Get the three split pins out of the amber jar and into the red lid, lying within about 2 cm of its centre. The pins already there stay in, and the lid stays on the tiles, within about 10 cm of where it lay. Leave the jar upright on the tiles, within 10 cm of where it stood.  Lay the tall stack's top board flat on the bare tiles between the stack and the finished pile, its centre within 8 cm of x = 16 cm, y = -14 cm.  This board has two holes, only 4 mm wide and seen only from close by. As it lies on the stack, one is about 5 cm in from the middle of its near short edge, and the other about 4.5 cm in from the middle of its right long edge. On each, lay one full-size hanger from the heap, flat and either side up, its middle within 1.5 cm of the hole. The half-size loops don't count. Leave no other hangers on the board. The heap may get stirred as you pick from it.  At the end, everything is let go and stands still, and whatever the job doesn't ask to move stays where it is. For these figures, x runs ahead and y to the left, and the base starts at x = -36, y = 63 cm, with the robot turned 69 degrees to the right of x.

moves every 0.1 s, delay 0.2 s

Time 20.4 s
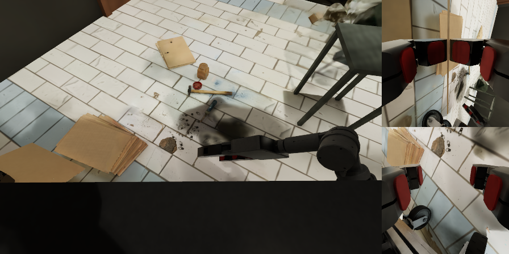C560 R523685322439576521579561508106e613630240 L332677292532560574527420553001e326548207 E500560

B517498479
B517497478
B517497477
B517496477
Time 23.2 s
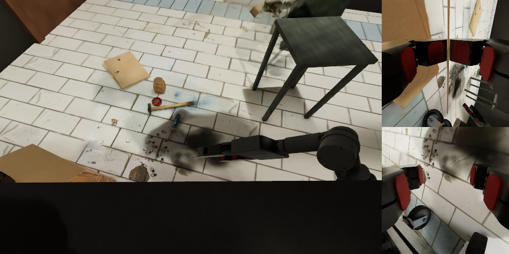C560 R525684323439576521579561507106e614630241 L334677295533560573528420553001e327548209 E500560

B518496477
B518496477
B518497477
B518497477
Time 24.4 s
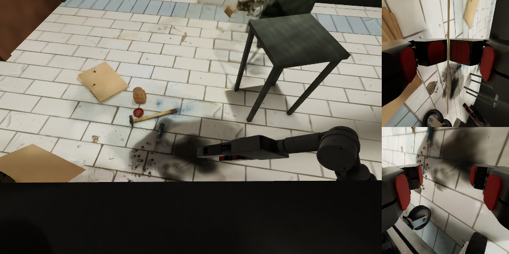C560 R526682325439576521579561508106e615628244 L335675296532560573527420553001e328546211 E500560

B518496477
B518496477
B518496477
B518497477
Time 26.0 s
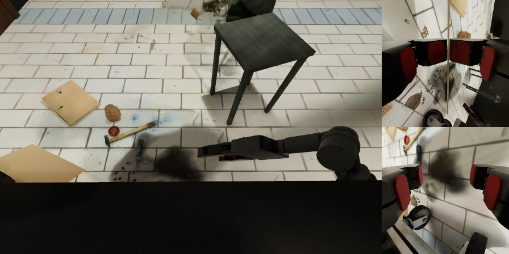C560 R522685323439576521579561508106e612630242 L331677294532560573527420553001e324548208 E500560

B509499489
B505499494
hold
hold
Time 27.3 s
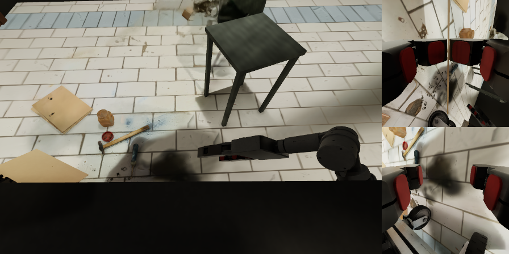C561 R524688319439576521579561508106e614633237 L333693285532560573528420554001e325562208 E500560

L500524499
L500520502e506525494
L500519502e507522491
L500517499
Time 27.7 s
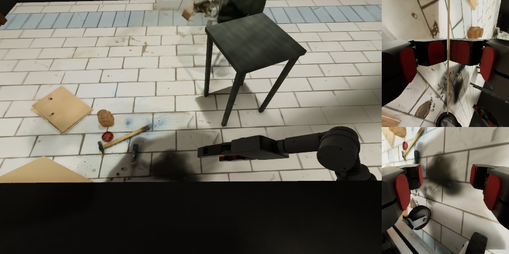C561 R524688319439576521579561508106e614633237 L333704283533560573528420553001e325575212 E500560

L498516497
L498516496500499500500
L497515496
L498513496501498500500
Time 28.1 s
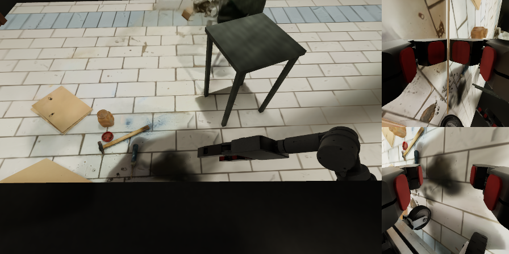C561 R524688319439576521579561508106e614633237 L332711281532560573528420553001e328584209 E500560

L498510497
L499506498
L500502500
hold
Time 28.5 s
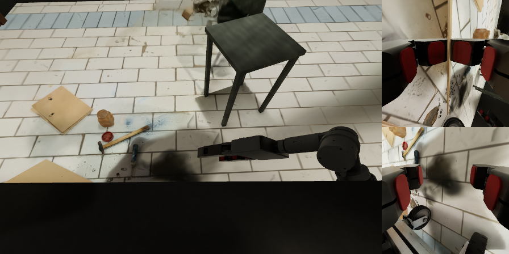C561 R524688319439576521579561508106e614633237 L331715280531559575527420553001e331590208 E500560

hold
hold
L500501499499500500540
L499501499499500500540
L498501497499500500540
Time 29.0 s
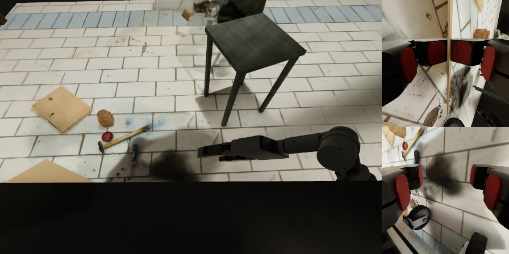C561 R524688319439576521579561508106e614633237 L331715280531559574527420553002e331590208 E500560

L498500496499500500540
L499500496499500501540
L498500495499500501534
L497501494499500500534
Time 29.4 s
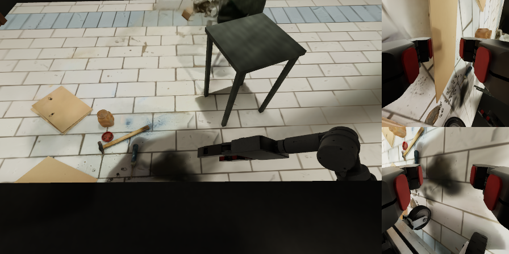C561 R524688319439576521579561508106e614633237 L331716278531561573527421554080e331590208 E500560

L497501494499500500513
L498500497
L499500497
L499500497
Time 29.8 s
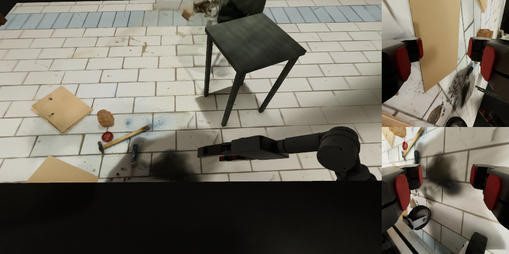C561 R524688319439576521579561508106e614633237 L329715277530562573528421555106e331589207 E500560

L499500497499500500500e497494500
L497500494498500501500e495489500
L496501489497500502500
L494501486496500502500
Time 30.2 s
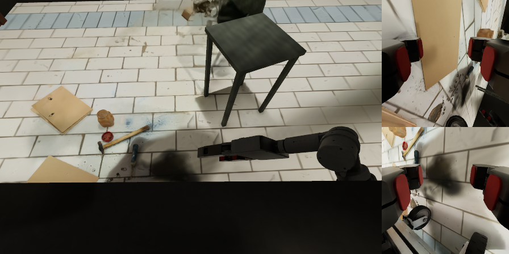C561 R524688319439576521579561508106e614633237 L330716274530563572528422556106e330588207 E500560

L493501485495500501500
L494495487495500502500
L496488489496500502500
L498488492496500501500
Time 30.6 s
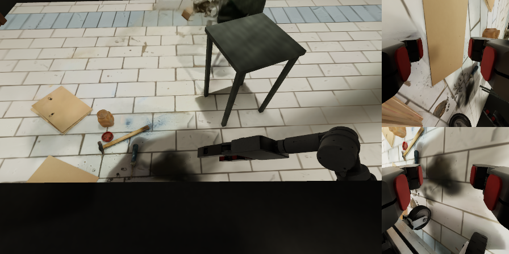C561 R524688319439576521579561508106e614633238 L327715269528568568530426561106e328581208 E500560

L499489495497500501500
L501494497e498487499
L501500497e500496496
L501502499
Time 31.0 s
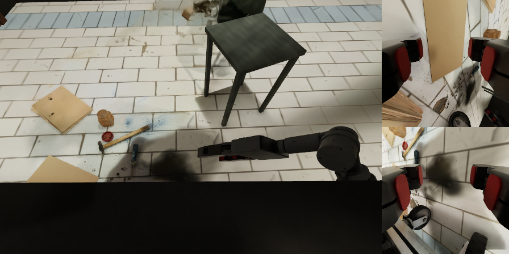C561 R524688319439576521579561508106e614633237 L325710268527570566532429562106e325572210 E500560

hold
hold
hold
L505500502
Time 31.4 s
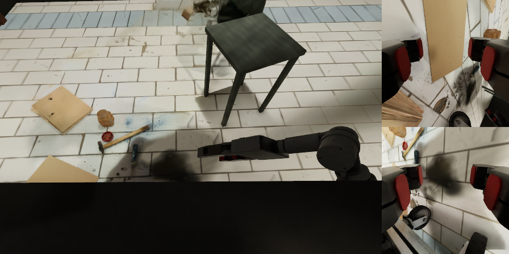C561 R524688319439576521579561508106e614633237 L325710267527570566532429563106e325571209 E500560

L508500503500499499500
L518501506499497499500
L526502510499496498500
L539503513499495497500
L547503517499494497500
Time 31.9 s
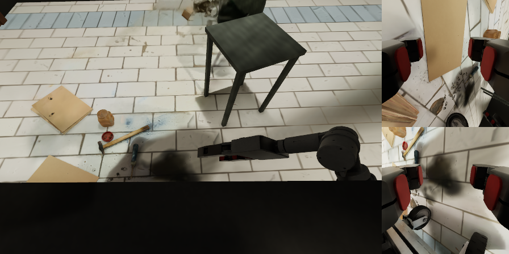C561 R524688319439576521579561508106e614633237 L333710270526570567528428564106e325568207 E500560

L554502519499493497500
L554503520499492497500e512499468
L555503521499492496500e518508461
L556501523499493496500
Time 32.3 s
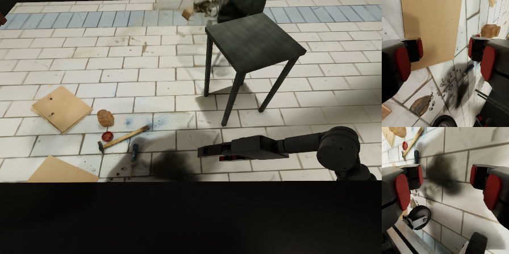C561 R524688319439576521579561508106e614633237 L354711278522570568519428567106e329566199 E500560

L557502523499493496500
L557502523499492496500
L557502524499492495500e585548435
L558501524499491495500e550538477
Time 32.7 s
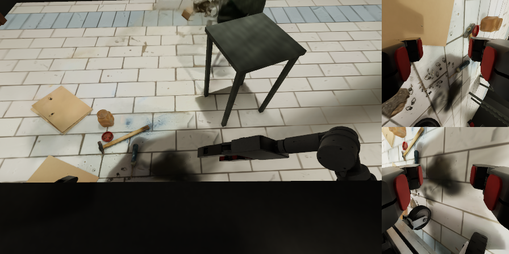C561 R524688319439576521579561508106e614632237 L377712287519570569509428569106e341574183 E500560

L561497526499491495500e496523528
L564504524497490496500e481526546
R501503499 L560511515495492496500e499534535
R501506499 L546505515498494497500
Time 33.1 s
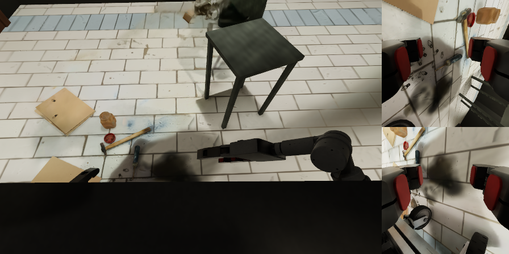C560 R525688318439576520579561508106e615628234 L402714297515568572497428569106e358590175 E500560

R501508500 L533504514500496499500
R500508500 L529505512
R500506500 L519506508
R500503500 L513504506
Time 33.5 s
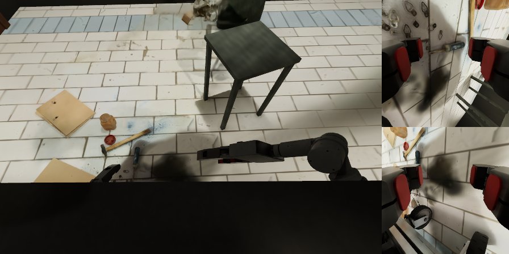C560 R525692323439576521579561507106e615629238 L418720308514569571492429570106e361604189 E500560

L506502503
L502500501
hold
hold
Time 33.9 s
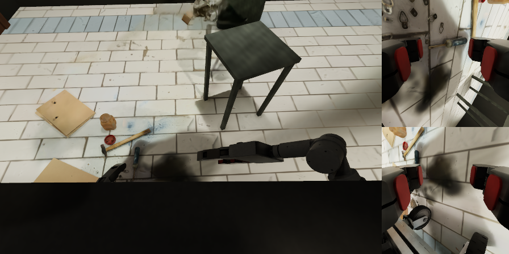C560 R525693323439576521579561507106e615629237 L421721309514569571491429570106e364607190 E500560

hold
L494500500
L488500499
L484500499
L482501498
L489504499
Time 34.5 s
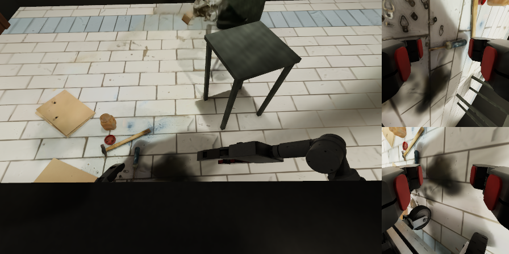C560 R525693323439576521579561507106e615629237 L417722309514569571491429570106e363606191 E500560

L495506499
L497505499
L500505497
L500503498
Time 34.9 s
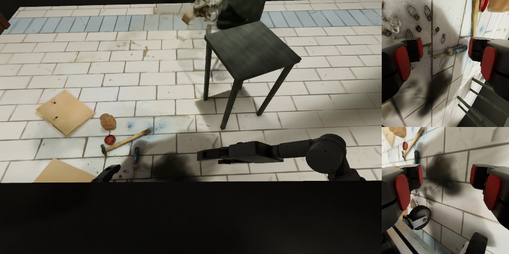C560 R525693323439576521579561507106e615629237 L414724308514569571492429570106e361605190 E500560

hold
hold
hold
L500502498
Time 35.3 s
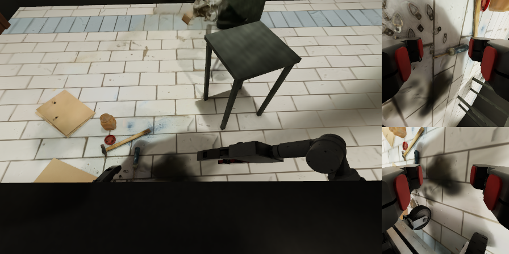C560 R525693323439576521579561507106e615629237 L414725308514569571492429570106e362605190 E500560

L500505497
L494504496500503500500
L488501496500506500500
L483500495500508500500
L482500494500508500500
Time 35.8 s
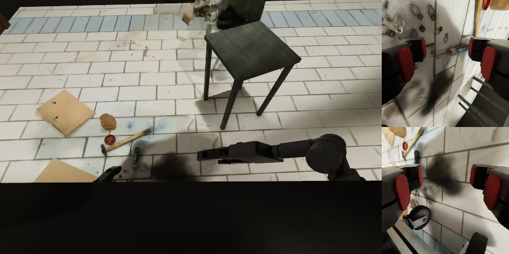C560 R525693323439576521579561507106e615629237 L412726307517568571494429570106e360603190 E500560

L481500494500508501500
L481500494500509501500
L480500494500509500500
L480500494500509500500
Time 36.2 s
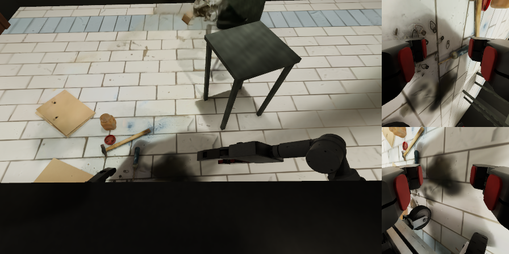C560 R525693323439576521579561507106e615629237 L404726305525568568502429570105e356598189 E500560

L482500492499508500500e522502486
L483500491499508500500e513503495
L484499490500509500500
L485499489501509500500
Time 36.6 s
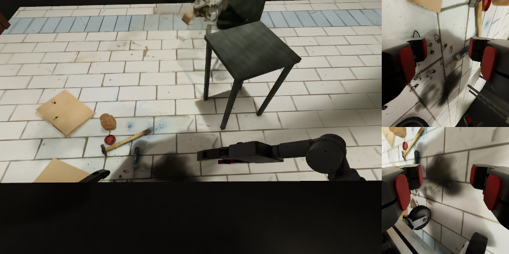C560 R525693323439576521579561507106e614629237 L396726302534569564511430570104e361598185 E500560

L487499487500508500500
L487499486500507500500
L488499484500507500500
L491499484500507500500
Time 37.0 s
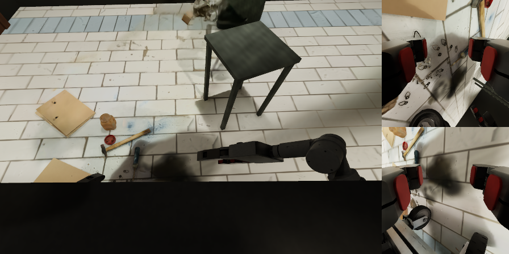C560 R525693323439576521579561507106e614629237 L391726296541569560519429568104e361599186 E500560

L493500486500506500500
L494499489500504500500
L497495495
L500490500
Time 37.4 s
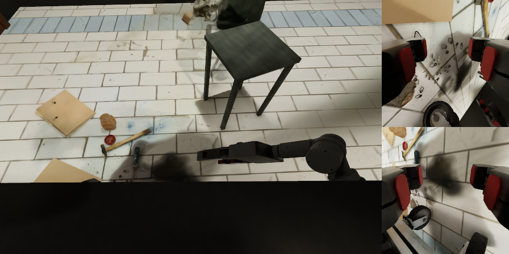C560 R525693323439576521579561507106e614629237 L387726291545569557524429566105e360598187 E500560

L503490501500497500500
L505491502500493500500
L507494502500489500500
L509496503500487500500
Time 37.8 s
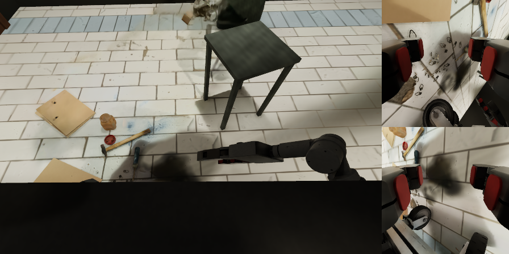C560 R525693323439576521579561507106e614629237 L387722291542569559522429567106e361596184 E500560

L507498501500489500500
L505498501500493500500e517497488
L502499500500497501500
hold
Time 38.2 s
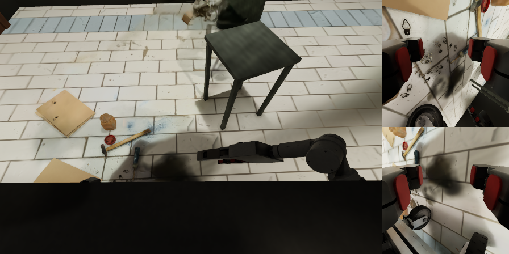C560 R525693323439576521579561507106e614629237 L391722292534569564511429570106e368594178 E500560

hold
hold
hold
L497500502501499503500
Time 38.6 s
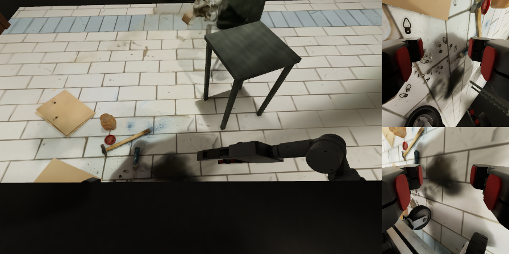C560 R525693323439576521579561507106e614629237 L391722292533569564511429570106e370594176 E500560

L494501503501498506500
L489502504502497510500
L487503504504497512500
L488504503503497510500e524503492
L492503503502497508500
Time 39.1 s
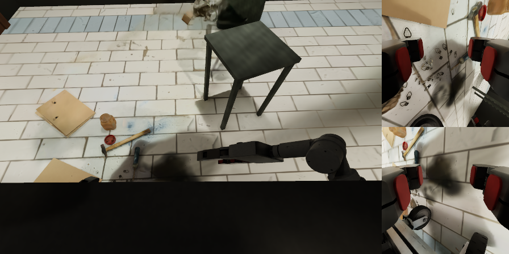C560 R525693323439576521579561507106e614629237 L386722294521570568518429568106e374593174 E500560

L496504502501499505500
L498506501
L499508498
L500507498
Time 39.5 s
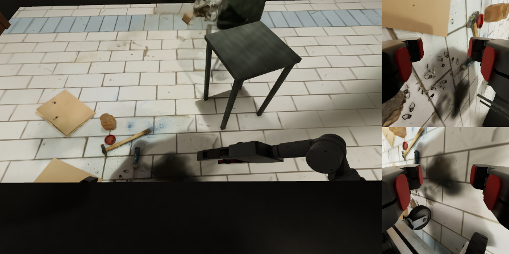C560 R525693323439576521579561507106e614629237 L385725294515571569522429567106e381595173 E500560

L501503498501500502500
L503500499502500505500
L505499499503500509500
L506499498503500511500
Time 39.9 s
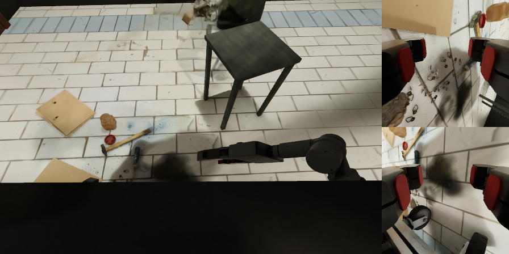C560 R525693323439576521579561507106e614629237 L385726294513570571524429566105e387597173 E500560

L506499498502499510500
L506499498502499510500
L504499499502500507500
L504499499502499504500
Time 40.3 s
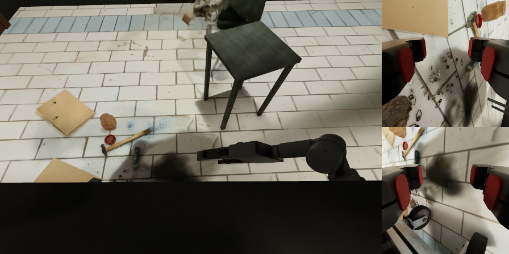C560 R525693323439576521579561507106e614629237 L387726293502568573536431563106e402598172 E500560

L499499501
L495499503e481499497
L492500504e471498495
L490500503
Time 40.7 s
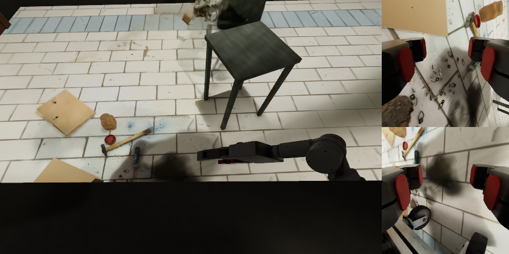C560 R525693323439576521579561507106e614629237 L387726294499567575538431562106e409598173 E500560

L491500503
L492500503
L492500503
L491499503
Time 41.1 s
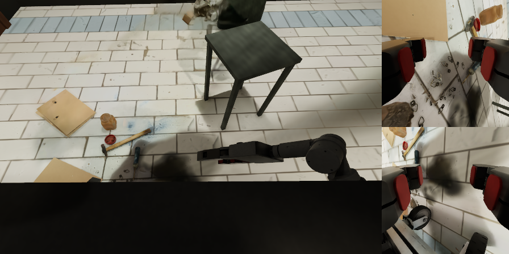C560 R525693323439576521579561507106e614629237 L384726295499567575537431562105e402598172 E500560

L491499503
L492500503
L496496503
L499492504e478492496
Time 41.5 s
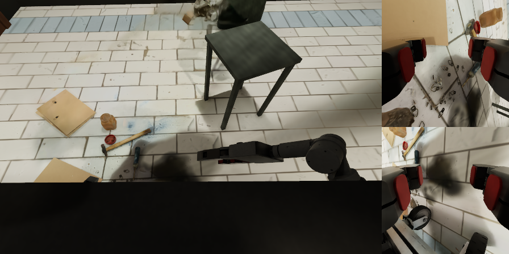C560 R525693323439576521579561507106e614629237 L381726296499567574537431562105e396598172 E500560

L501491501499501498500e460487496
L503491498498502495500
L504494497496504488500
L506496496494505483500
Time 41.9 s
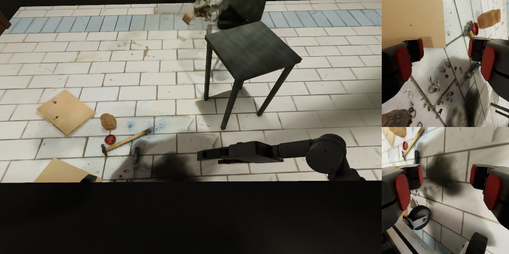C560 R525693323439576521579561507106e614629237 L380723297502568574536431563106e382594173 E500560

L507497496493506482500
L508497496494506482500e462493521
L507497498495504485500e482501515
L506498498496504488500
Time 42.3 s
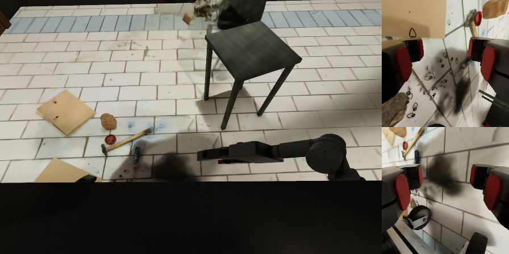C560 R525693323439576521579561507106e615629237 L383722295525570566522429567106e359589180 E500560

L504498499498503492500
L503497500499502495500
L501498501
hold
